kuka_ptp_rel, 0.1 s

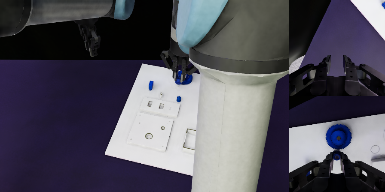R joints -180 -66 107 -131 -90 24, 571 -119 54, 0 0 -100, -41 -91 0, 14. L joints -201 -67 95 -118 -90 40, 620 158 128, 0 0 -100, -87 -49 0, 26. Camera -115 -3 713, 67 0 -74, -1 -100 0

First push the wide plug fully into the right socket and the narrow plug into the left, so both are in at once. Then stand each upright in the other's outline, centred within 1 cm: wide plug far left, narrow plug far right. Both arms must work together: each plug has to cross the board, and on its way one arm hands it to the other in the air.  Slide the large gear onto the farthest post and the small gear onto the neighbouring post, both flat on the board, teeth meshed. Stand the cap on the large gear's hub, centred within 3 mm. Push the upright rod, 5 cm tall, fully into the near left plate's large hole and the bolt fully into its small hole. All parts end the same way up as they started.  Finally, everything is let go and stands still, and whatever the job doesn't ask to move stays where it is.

R: PTP_REL {A1 0.00, A2 0.16, A3 0.06, A4 -0.22, A5 0.00, A6 0.00}
R: GRIP(0.5)
L: GRIP(26.2)
